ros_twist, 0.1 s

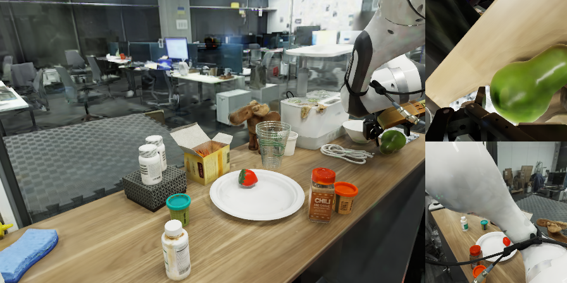R 426 -547 32, -13 -46 -88, 75 54 -39, 82. Camera 289 432 376, 63 -68 -37, -74 -67 -4

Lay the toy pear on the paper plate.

twist: {linear: {x: 0.000, y: 0.000, z: 0.000}, angular: {x: 0.00, y: 0.00, z: 0.00}}
gripper: {position: 0.082}
